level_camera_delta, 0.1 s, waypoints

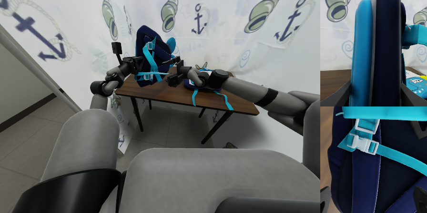R 31 222 471, -81 22 54, -19 -98 12, 89. L -105 169 511, 60 -21 77, 75 -16 -64, 43. Base. Camera 426, 0 72 69, 100 0 0

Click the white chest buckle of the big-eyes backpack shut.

R501501500500500501501 L500500500500500501457 B491495517
